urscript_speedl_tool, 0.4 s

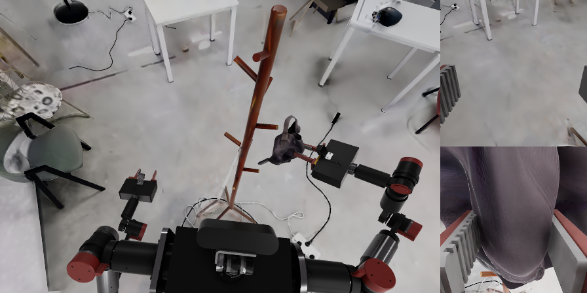R 298 714 391, -75 35 57, 60 -4 80, 36. L -326 1074 455, 9 40 91, 99 2 -10, 70. Camera 2012, 2 87 49, 100 -3 0

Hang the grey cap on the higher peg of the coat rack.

speedl(in_tool([-0.017, -0.019, 0.052, 0.06, 0.04, -0.01]), a=5) # right
rq_move(162) # right
speedl(in_tool([0.000, 0.000, 0.000, 0.00, 0.00, 0.00]), a=5) # left
rq_move(0) # left
